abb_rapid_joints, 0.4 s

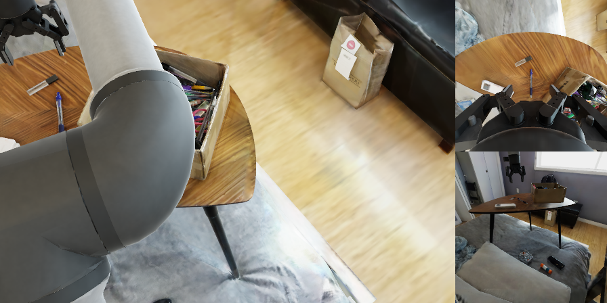R joints -189 -34 37 -85 -89 8, 825 4 135, -13 4 -99, -29 -96 0, 85. Camera 148 -1 788, 42 -25 -87, -52 -85 0
MoveAbsJ [-189.4,-34.0,36.6,-85.3,-88.8,7.5], vmax, fine, tool0;
g_MoveTo 84.6;

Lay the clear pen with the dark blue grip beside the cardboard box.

MoveAbsJ [-189.4,-33.9,36.8,-85.4,-88.8,7.5], vmax, fine, tool0;
g_MoveTo 84.8;
